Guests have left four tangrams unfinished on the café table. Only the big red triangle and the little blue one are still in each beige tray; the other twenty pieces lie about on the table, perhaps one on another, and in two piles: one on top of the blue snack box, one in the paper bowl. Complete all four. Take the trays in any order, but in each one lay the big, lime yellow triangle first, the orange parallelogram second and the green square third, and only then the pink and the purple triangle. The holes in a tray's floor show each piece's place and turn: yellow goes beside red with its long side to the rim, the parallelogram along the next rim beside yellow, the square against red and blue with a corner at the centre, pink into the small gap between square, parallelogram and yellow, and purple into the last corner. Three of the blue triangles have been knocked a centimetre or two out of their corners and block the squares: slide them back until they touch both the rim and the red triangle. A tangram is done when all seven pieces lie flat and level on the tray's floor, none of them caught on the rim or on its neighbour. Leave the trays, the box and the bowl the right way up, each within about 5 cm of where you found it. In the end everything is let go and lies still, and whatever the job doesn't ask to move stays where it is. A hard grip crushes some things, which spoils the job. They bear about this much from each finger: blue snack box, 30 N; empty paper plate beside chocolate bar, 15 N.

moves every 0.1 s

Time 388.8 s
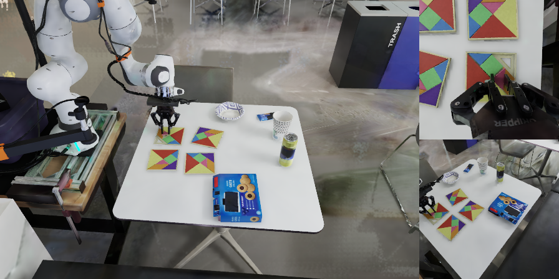C541 R446731521498594466400500508028e395573503

R502501501
R502501500
hold
hold
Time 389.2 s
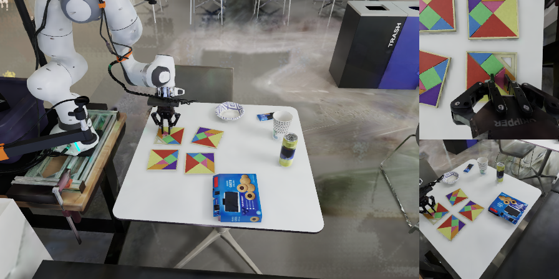C541 R447731521497594466400500508028e396573502

hold
hold
R500500500
hold
hold
R499499500
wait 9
R499499500
hold
hold
hold
hold
hold
hold
R499499500499500500508
R499499500499499500508
R499499500499499500507
hold
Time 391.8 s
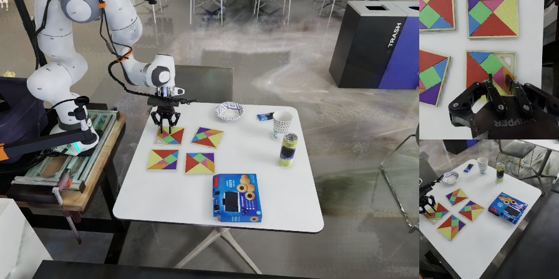C541 R447731521497594466400500508036e396573503

hold
hold
hold
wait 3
R501495503500501500525
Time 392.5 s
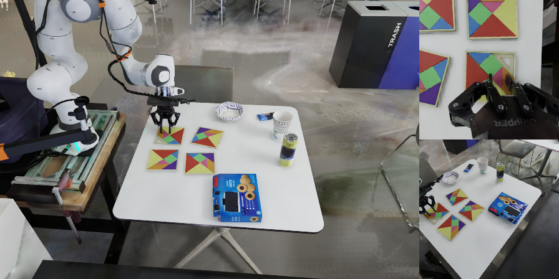C541 R446731521497594466400500508037e395573503

R502489505501501499525
R501485521504505498523
R499483535506508497514
R496486551509511495506
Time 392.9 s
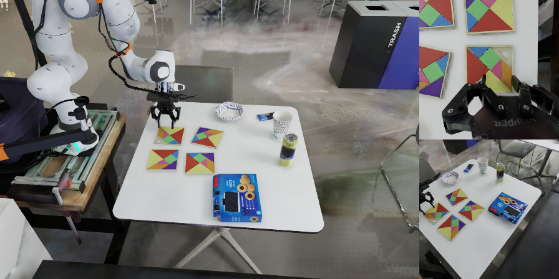C541 R446727528497595469401501513061e392572505

R494490561511514494500
R493495568512516494500
R493498570513518494500
R495500572514519495500
